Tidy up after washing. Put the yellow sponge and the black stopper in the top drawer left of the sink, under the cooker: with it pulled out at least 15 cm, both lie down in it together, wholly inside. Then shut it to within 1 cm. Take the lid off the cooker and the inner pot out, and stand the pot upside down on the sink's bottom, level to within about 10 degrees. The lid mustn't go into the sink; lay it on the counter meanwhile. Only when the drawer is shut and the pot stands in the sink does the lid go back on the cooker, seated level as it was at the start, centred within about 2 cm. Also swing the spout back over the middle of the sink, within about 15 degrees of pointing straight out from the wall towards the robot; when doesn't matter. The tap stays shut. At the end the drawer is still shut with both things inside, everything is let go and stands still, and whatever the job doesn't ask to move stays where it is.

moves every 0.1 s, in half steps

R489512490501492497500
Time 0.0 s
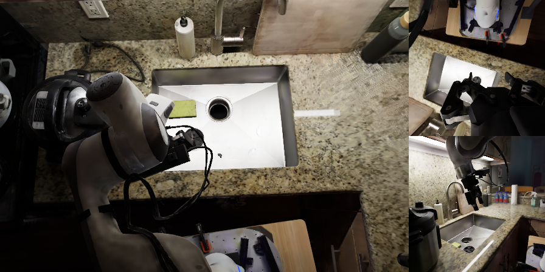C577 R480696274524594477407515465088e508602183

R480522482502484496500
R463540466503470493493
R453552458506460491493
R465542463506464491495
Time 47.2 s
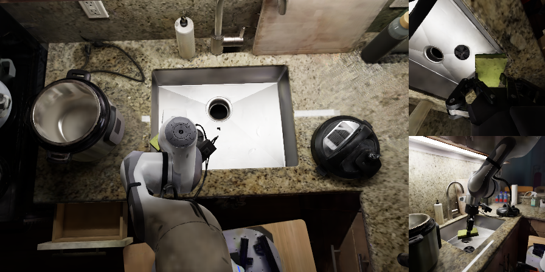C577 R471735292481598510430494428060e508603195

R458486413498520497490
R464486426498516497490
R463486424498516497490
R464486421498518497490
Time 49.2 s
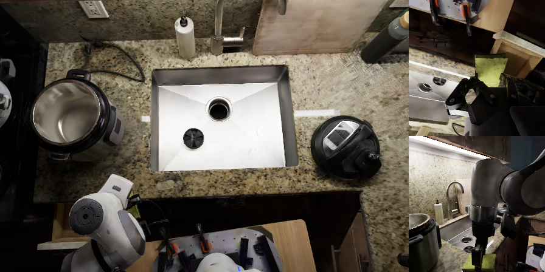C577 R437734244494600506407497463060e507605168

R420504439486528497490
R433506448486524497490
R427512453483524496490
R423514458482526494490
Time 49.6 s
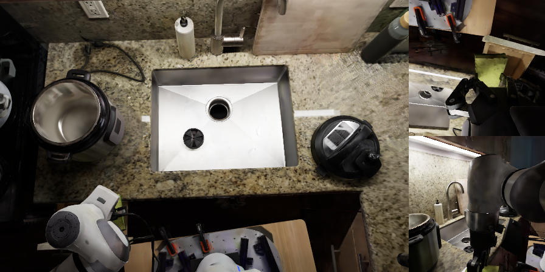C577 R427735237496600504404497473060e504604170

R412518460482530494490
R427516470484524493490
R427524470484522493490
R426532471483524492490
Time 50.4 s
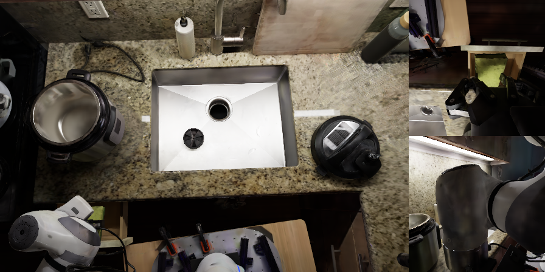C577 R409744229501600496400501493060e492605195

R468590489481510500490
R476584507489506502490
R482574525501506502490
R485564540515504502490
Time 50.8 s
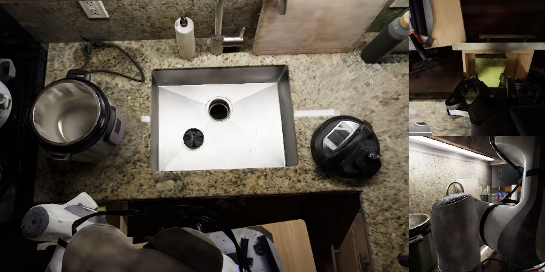C577 R407756231500600495400500495060e487610213

R487558548524504501490
R488560538533502501490
R491564527536504501490
R490572513538504500490
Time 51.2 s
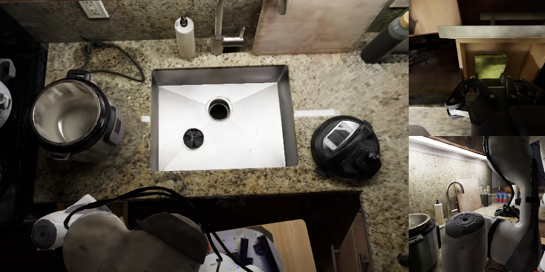C577 R406766237500599512400500495060e481615217

R490576506536504501490
R490566506530504503490
R489558509523504503490
R488546512513504502490
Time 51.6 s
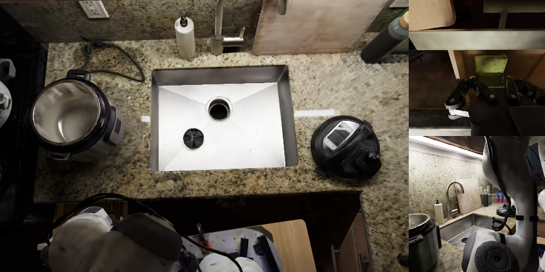C577 R407775236499597526400501495060e472619217

R488540515508504502490
R488526515
R490516513
R492506510503502501522
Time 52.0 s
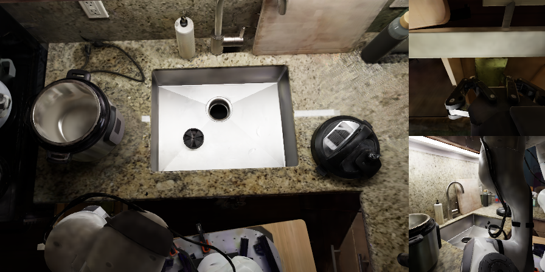C577 R406780237499596528400500496060e468622218

R492502510502502499522
R494500509502502499522
R495500508502502499515
R500502504502502499507
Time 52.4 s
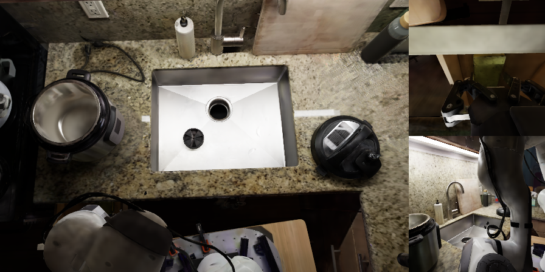C577 R405780238499596529400500496082e468622218

hold
hold
hold
hold
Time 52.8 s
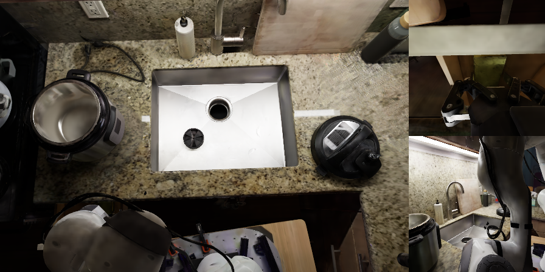C577 R405780238499596529400500497082e467623218

hold
hold
hold
R500480493496500500500
R501460486493500500500
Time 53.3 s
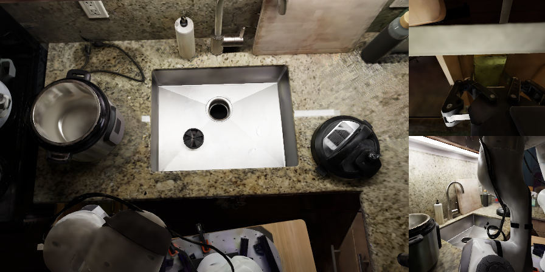C577 R405780238499596529400500497082e467623218

R500426474486498499500
R504394465481496500500
R516368465478494499500
R531354469480494498500
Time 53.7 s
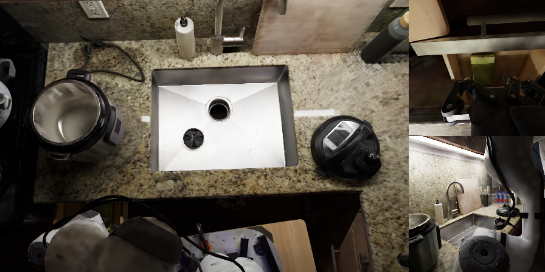C577 R401769232500598518400500500082e475616214

R543350478485492498500
R552354485487492498500
R553376491492492498500
R550396497494492499500
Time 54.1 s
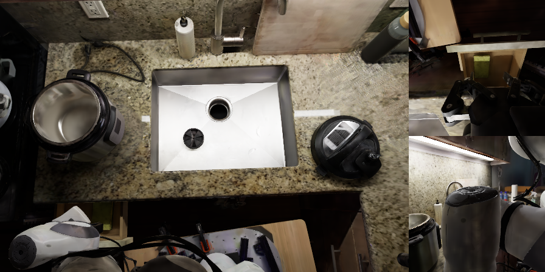C577 R403749229499600508400499499082e487607201

R543434502499492498500
R536462506502494499500
R530484507
R525494506
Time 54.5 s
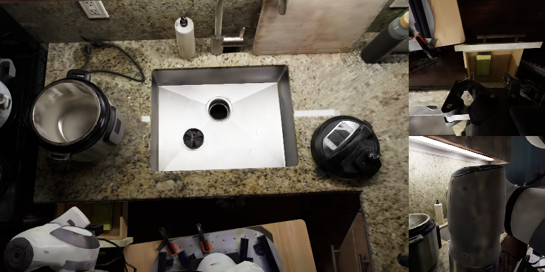C577 R406744228499600508400500498082e493605193

R520496506
R517494508
R514494508
R509494506
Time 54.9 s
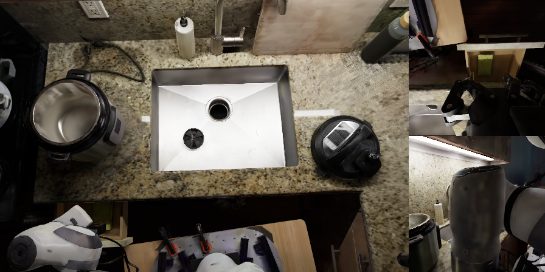C577 R408743229500600508400500497082e494604192

R504496502
R502498499
hold
hold
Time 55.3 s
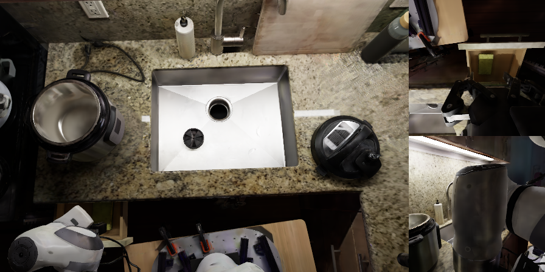C577 R409743229500600509400500496082e494604191

hold
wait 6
R510500520497500499495
R524498539497500499495
R540496565497500499486
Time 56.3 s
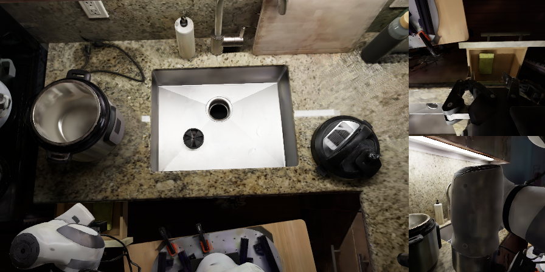C577 R410743231500600508400500497077e495604192

R554494580499500498490
R559492584500500500492
R562490582502498499491
R561490580502498499492
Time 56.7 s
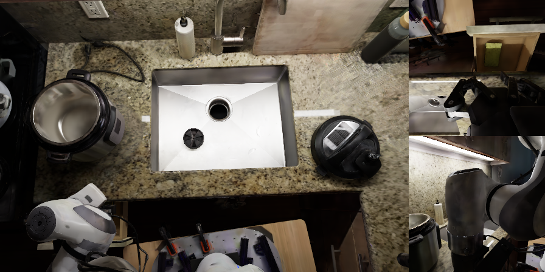C577 R416743242500600507400500497068e496604193

R561488580500498500491
R545490554
R546492556500500500491
R548492560502500499491
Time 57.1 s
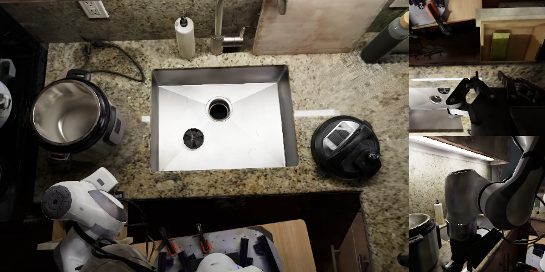C577 R424742254500600506400500497054e498604194

R555490570502500499493
R543492555
R546492559500498500491
R546490563500498500491
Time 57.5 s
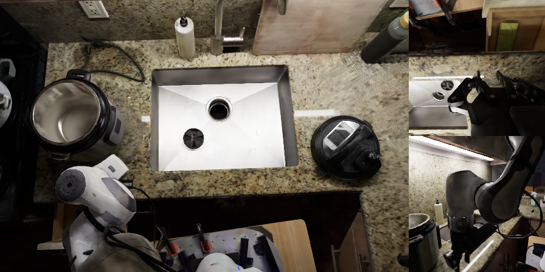C577 R431741263500600506400500497045e499604195

R552490574500498500493
R538490559
R541492559497498499494
R547494561497498499494
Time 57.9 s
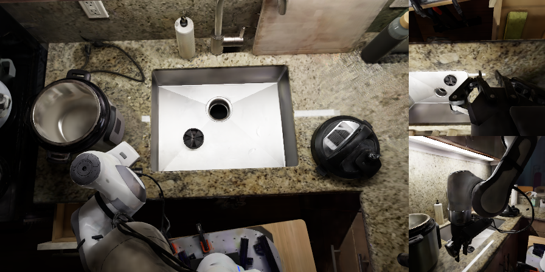C577 R438740271500600507400500497038e500604197

R555496570497498499494
R543498555
R547502553494500499500
R551504553494500499500
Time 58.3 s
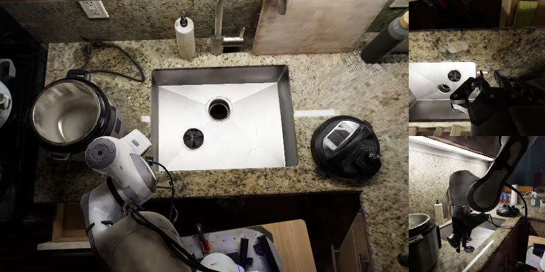C577 R446739280500600507400500497035e501604198

R561506561493500500500
R548506551494500499500
R554510549494498499500
R557514547493498500500
